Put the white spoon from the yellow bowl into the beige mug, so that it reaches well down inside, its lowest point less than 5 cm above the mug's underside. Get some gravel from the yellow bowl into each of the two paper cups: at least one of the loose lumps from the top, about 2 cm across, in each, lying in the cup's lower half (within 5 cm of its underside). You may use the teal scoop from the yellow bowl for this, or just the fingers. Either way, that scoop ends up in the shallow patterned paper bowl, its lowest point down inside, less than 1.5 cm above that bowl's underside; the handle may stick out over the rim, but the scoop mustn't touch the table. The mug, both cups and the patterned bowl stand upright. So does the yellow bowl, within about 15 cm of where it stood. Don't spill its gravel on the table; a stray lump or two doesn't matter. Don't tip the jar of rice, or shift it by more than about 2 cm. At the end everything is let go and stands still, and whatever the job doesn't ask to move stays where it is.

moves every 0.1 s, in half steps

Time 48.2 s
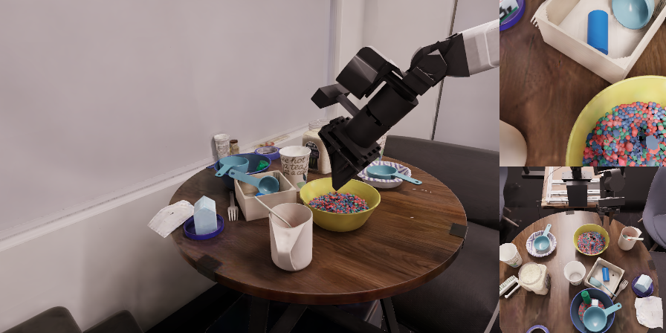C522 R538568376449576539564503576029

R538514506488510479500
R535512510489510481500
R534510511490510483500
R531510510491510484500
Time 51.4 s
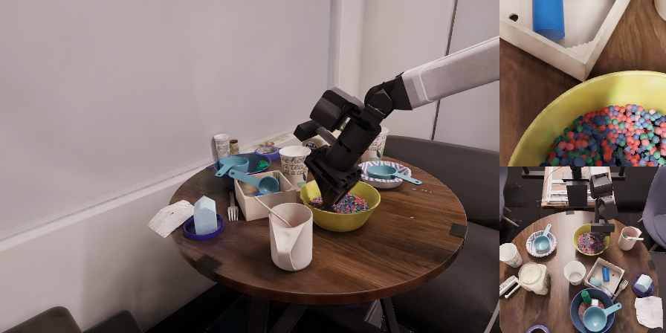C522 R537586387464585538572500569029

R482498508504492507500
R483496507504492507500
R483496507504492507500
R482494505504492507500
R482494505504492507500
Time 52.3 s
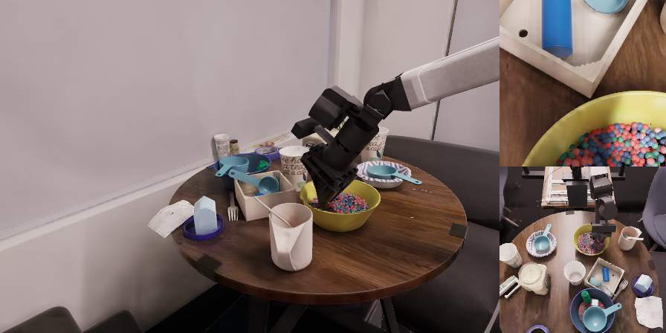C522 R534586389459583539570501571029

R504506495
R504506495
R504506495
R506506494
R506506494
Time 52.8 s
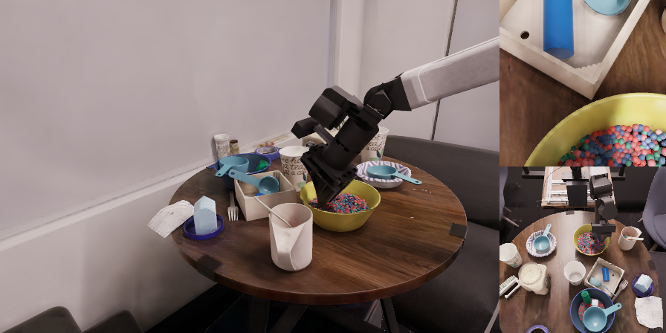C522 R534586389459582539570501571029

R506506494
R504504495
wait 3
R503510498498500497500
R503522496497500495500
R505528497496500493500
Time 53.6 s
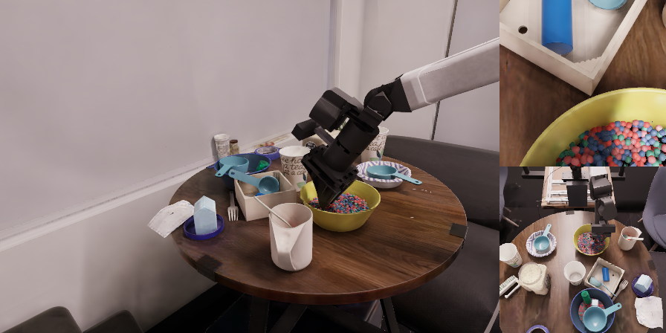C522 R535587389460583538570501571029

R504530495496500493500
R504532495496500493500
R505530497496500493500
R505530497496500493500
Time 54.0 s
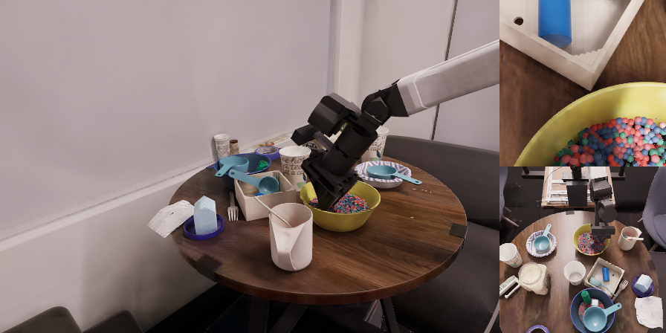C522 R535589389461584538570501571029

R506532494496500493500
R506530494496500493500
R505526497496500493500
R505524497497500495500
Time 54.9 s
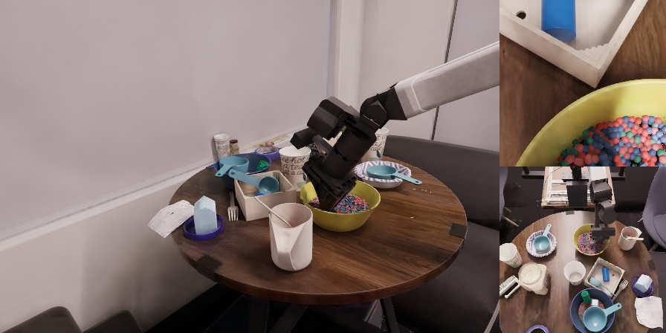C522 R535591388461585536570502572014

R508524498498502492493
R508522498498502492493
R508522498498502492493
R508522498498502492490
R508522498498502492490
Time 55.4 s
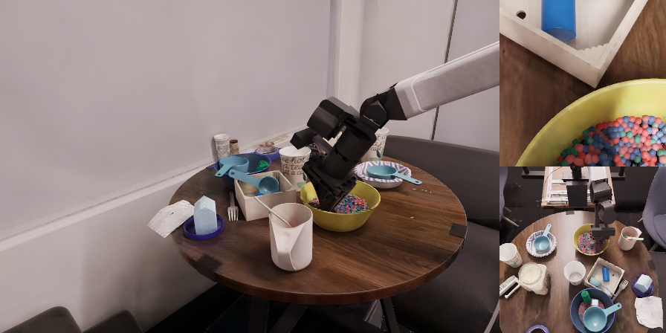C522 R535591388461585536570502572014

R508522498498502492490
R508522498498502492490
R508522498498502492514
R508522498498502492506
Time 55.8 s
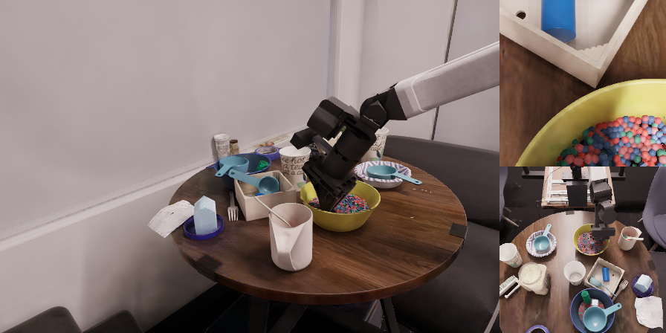C522 R535591388461585536570502572020

R508522498498502492505
R508518498499502494494
R512518500500502491500
R513518499500502491500
R513518499500502491500
R512518500500502491500
R513518499500502491500
R513518499500502491500
R513518499500502491500
R513518499500502491500
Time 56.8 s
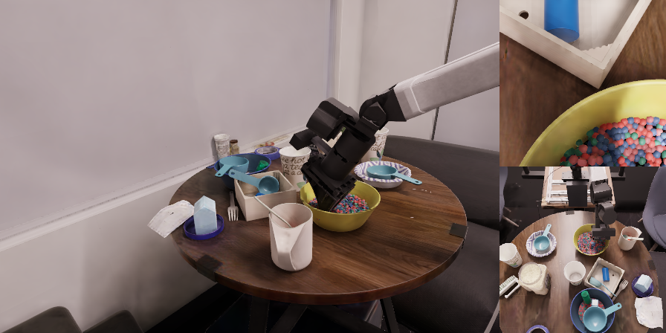C522 R534591388460585536569503572019

R513518499500502491488
R513518499500502491488
R514518501500502491491
R514518501500502491492
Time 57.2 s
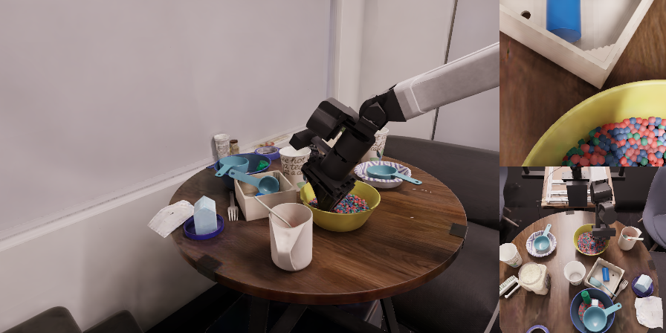C522 R534591388460584535569503572015

R514518501500502491492
R514518501500502491492
R514518501500502491490
R515518503500502491490
R514518501500502491490
R514518501500502491490
R512492505503502496490
R509468504504502500490
R505432518512502509490
R502398531519502517490
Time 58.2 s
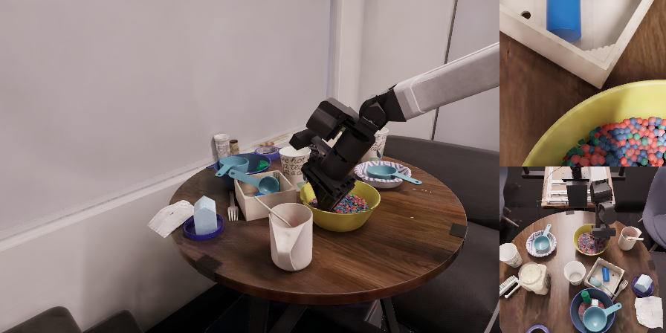C522 R534591388460584535569503572015

R498372565529502527490
R493346602539502537490
R488352594537502537490
R485368568531502531490
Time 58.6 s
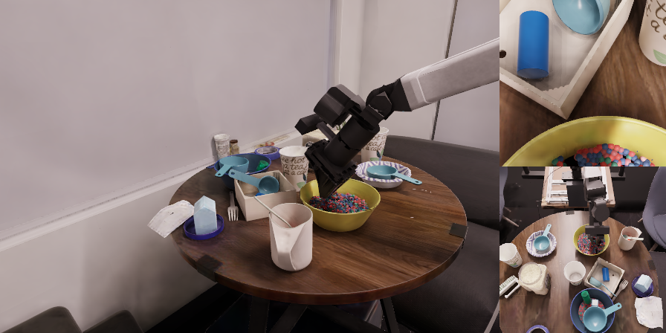C522 R536585398456579543571501571015

R477362573536498535490
R472346594541498541490
R471350578540496539490
R477360561533498534490
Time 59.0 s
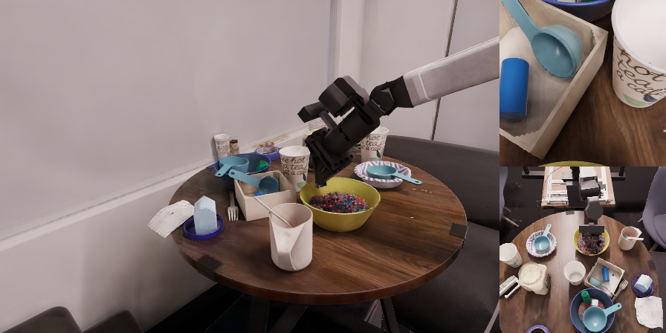C522 R535581407451571550571500570015

R476346575538496538490
R471354555533496534490
R474360544529496532490
R473342570535496538490
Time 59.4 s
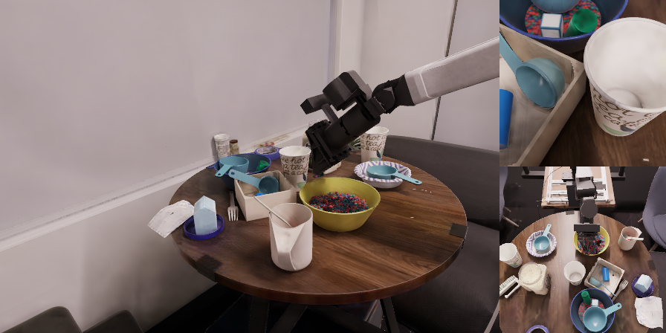C522 R534577413447565555571499570015

R473348559533494534490
R473354550530496533490
R470370561530496533490
R462382572533494534490
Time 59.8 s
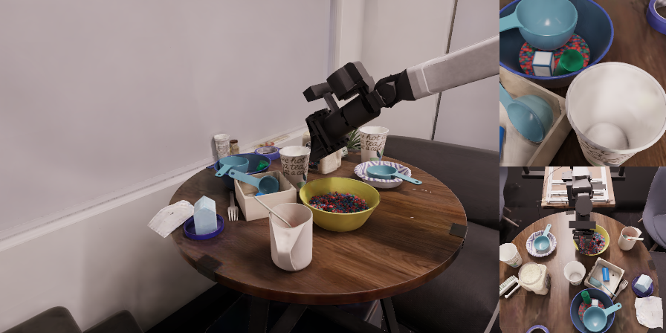C522 R533570420443557559571499570015

R457384586537494537490
R463400578532496532490
R468428566525496525490
R465442552521494520490
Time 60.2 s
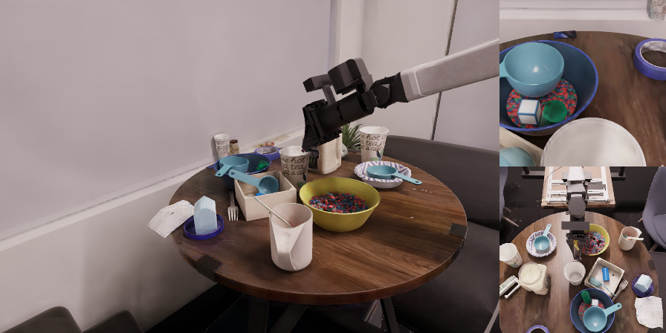C522 R530567431438546564572499570015

R461442545521492520490
R465440540520494519490
R474442535519494517490
R477438533518496515490
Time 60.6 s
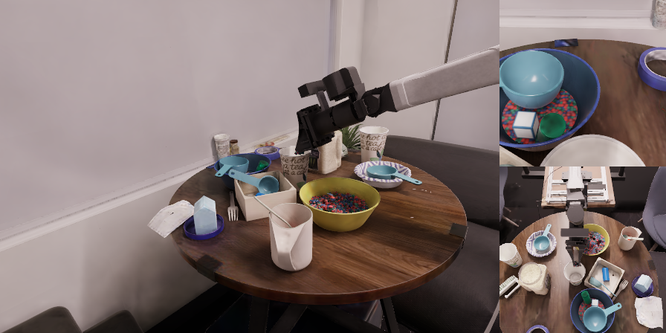C522 R526570435436543564571500570015

R479432532518496515490
R479426532519496517490
R478426531519496517490
R480430530517496518490
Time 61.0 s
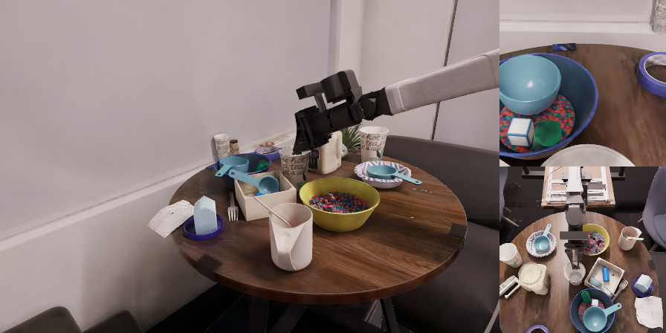C522 R525570438436541565571499571015

R482430526516496516490
R486430519515496514490
R486428517515496514490
R486424515515496514490
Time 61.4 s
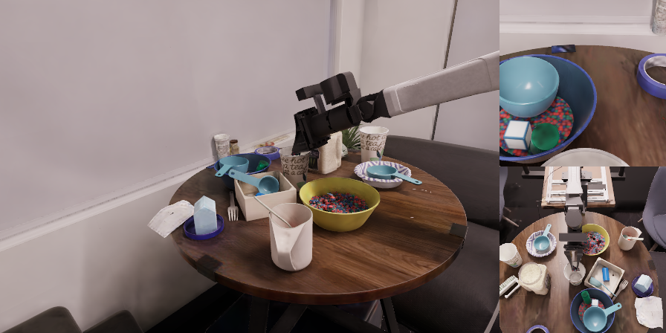C522 R525571439436540565571500571015

R486424515515496514490
R487426514515496514490
R489434513514498513490
R496452509509498509490
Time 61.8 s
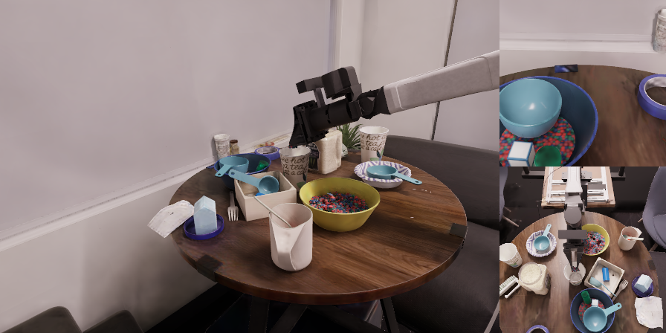C522 R523565440433534566570500572015

R499466503505500504490
R500476500
R501482497
R503486496
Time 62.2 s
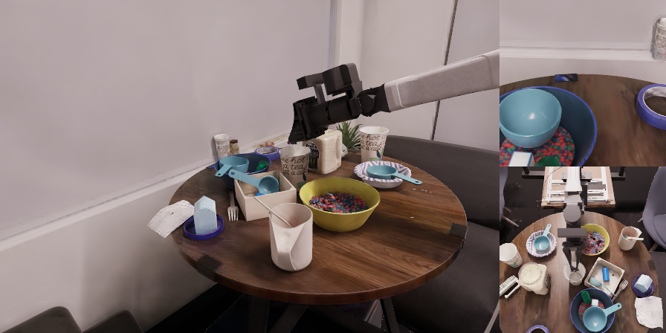C522 R522563441432532566570500572015

R503490496
R503490496
R503490496
R503490496
R503490496
R503492496
R503492496
R503492496
R503496496
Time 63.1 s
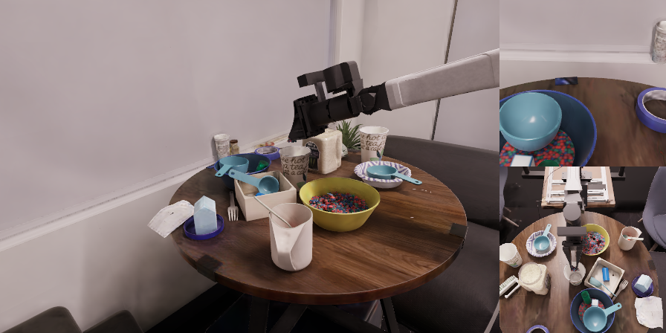C522 R523561441432531566570500572015

R501502497
R501510497
R501514497
R501512497
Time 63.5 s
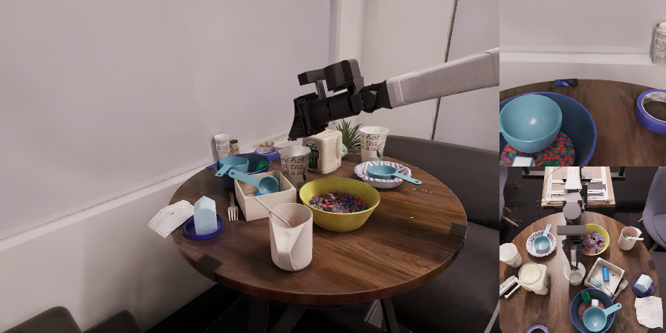C522 R523561441432531566570500572015

R499510498
R499510498
R499508498
R499508498
R499508498
R498528501496500497490
R499548503494500494490
R499564503493500492505
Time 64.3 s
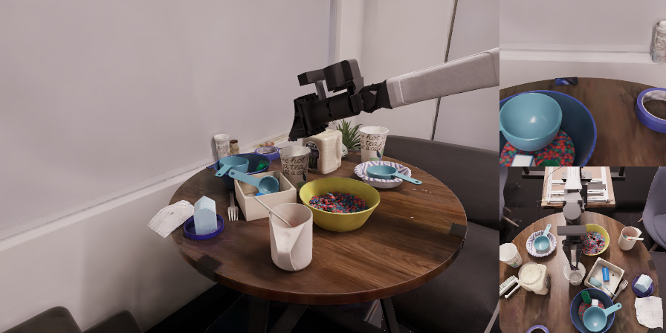C522 R523561441432532566570500572015

R497582504491500491500
R497580504491500491514
R497580502491500491513
R497580504491500491509
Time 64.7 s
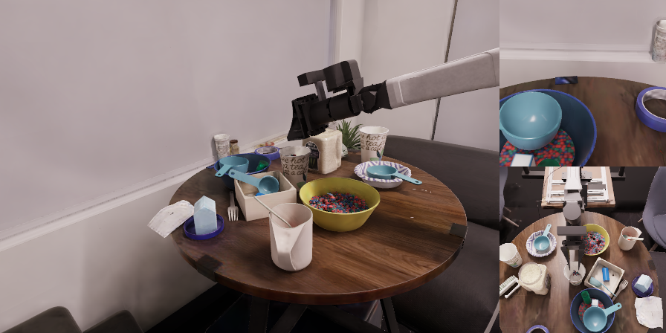C522 R523562441432532566570500572029

R497578504491500491500
R498552501494500494500
R500524500498500497500
R521494481498496497500
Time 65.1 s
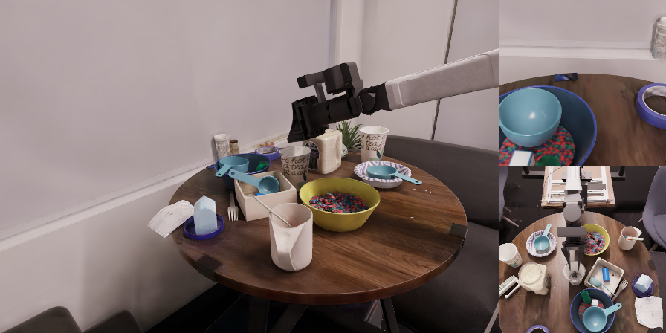C522 R523563441433533566570500572028

R539468460499492494500
R559464442497488490500
R563442437500484491500
R564436439501480490500
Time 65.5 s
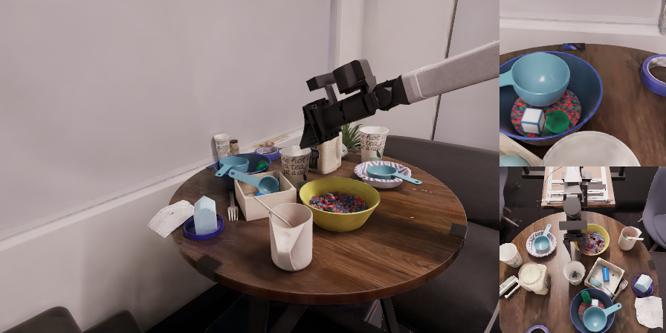C522 R530565432433542561567499574028

R548450459501484493500
R552484457496480484500
R560514448488476475500
R557530447485478474500
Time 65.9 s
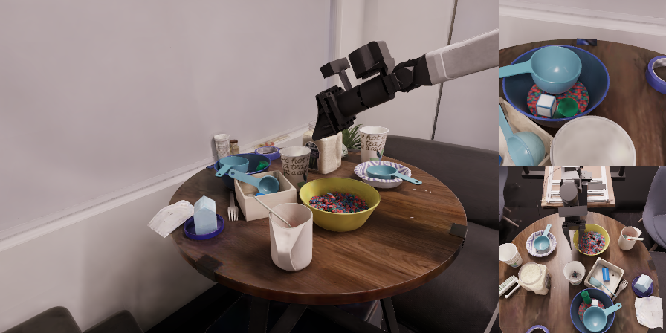C522 R538559425430547554559496580028

R560530443483474470500
R561526441484470468500
R567526435481466462500
R569526431480464461500
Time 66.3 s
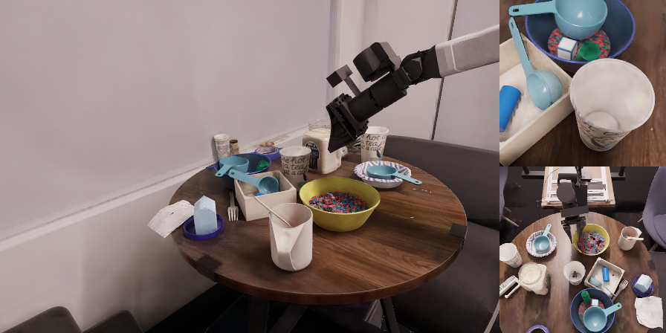C522 R546565417433563540548494588028

R569522431480462461500
R568512434481462462500
R546492456489472476500
R544492459491474480500
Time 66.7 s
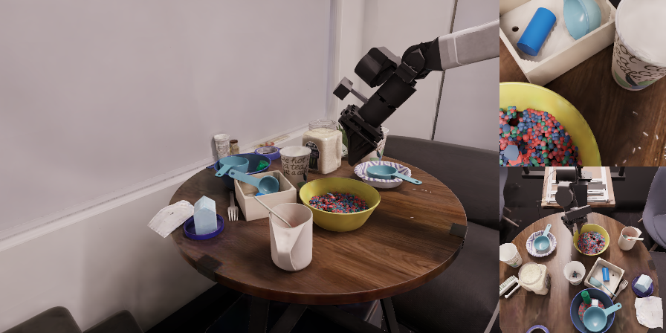C522 R554570408442578523533497594028

R541496463491476480500
R540496466491476480500
R529488479493482488500
R523492485494484490500
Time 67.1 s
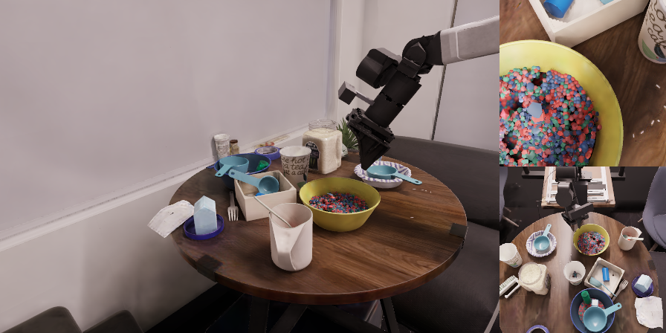C522 R559571402448584514523498597028

R522498486495486491500
R520502486495486491500
R518504487495488491500
R516504488495490491500
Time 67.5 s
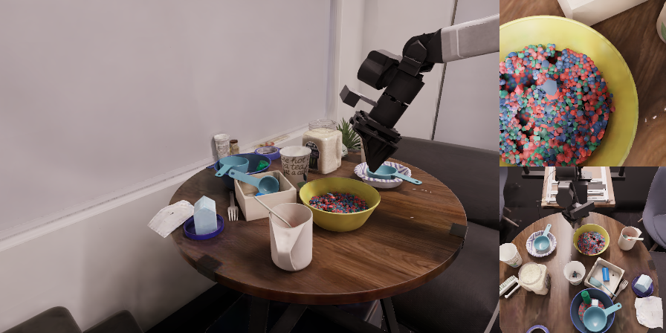C522 R563572399452587508518500598028

R514502492496490493500
R512502493496490493500
R509502495497490495500
R504502500498494497500
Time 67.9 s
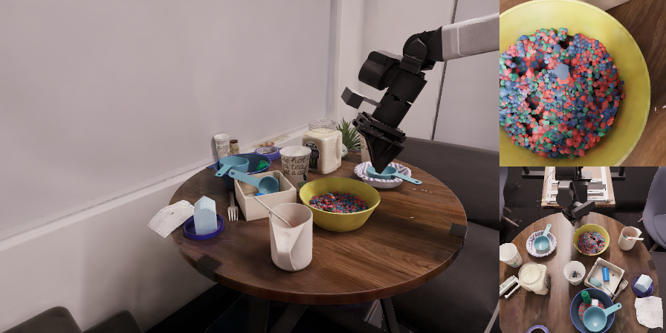C522 R565572397455589505514501599028

R500504504
R497504506
R495502507
R495504507
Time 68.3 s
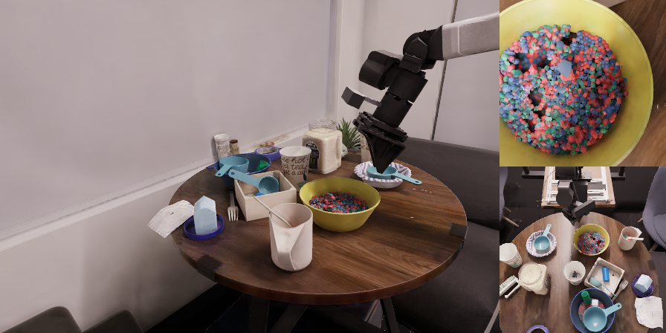C522 R565571397456590505513501599028

R495506507
R498510505
R499510503
R500506500
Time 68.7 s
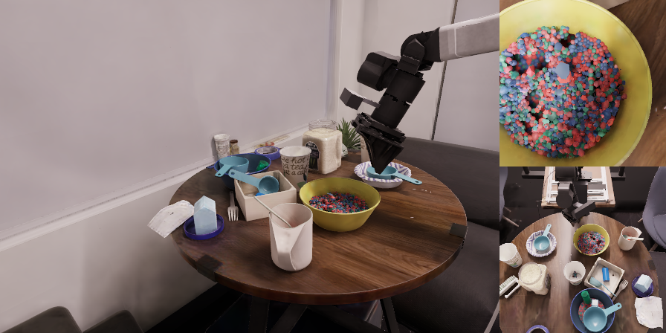C522 R565572398456590504512502599028

hold
hold
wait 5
R483502503503490498500
R467506507509480495500
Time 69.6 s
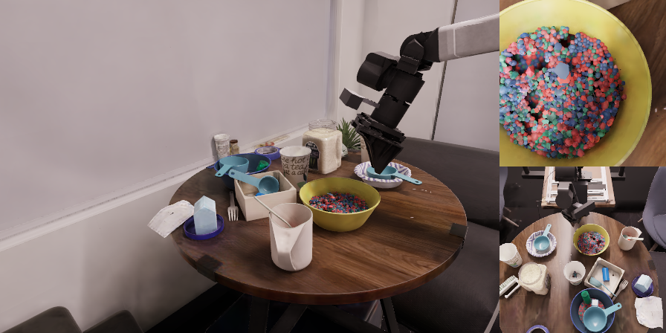C522 R564572399455589504511501599028

R448514509514468492500
R441528506516460488500
R450548493512462484500
R465556490508470482500
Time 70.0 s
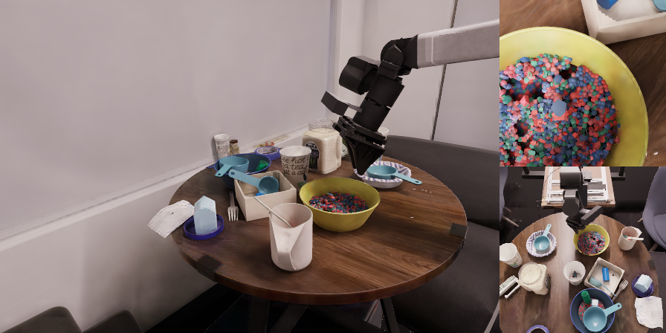C522 R555574401456590502494495600028

R483556494504478482500
R493542499503486485500
R498534501502492487500
R501528497501494490500
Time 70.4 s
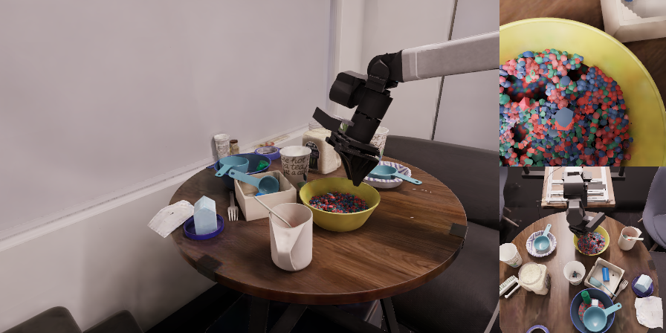C522 R554581401460592499488496599028

R501528497500496491500
R501530497500498491500
R501532497498498492500
R503530496498498492500
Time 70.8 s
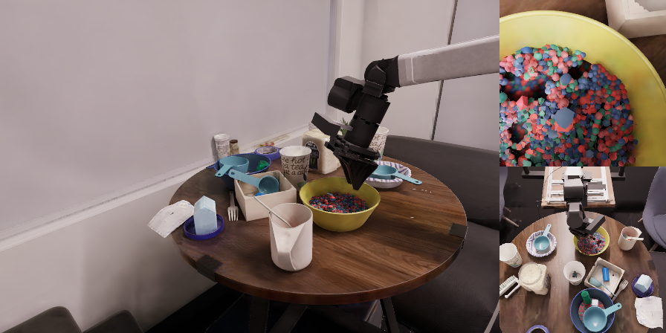C522 R554583401462592498487497599028

R501530497499498494500
R500524496499498494500
R500520496
R497518495
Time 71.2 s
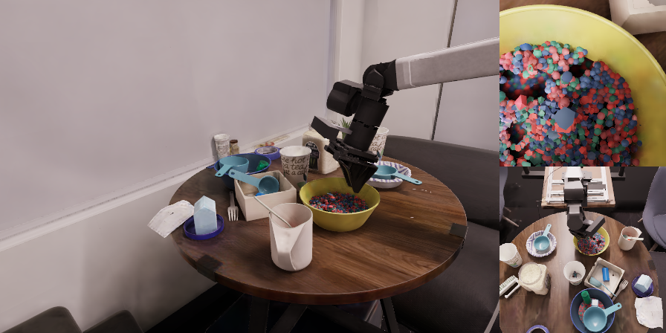C522 R554585401462593497487498599028

R497516495
R497514495
R498512497
R499510498
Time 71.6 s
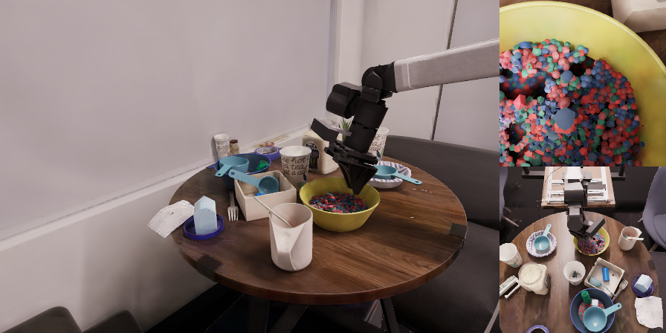C522 R554586401463593496487499599028

R500506500
hold
hold
hold
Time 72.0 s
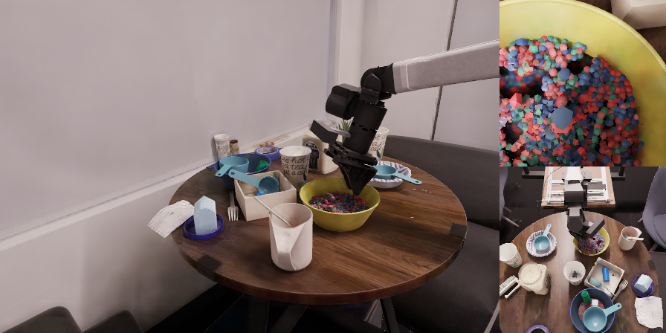C522 R554587401464593497487498599028

hold
hold
hold
hold
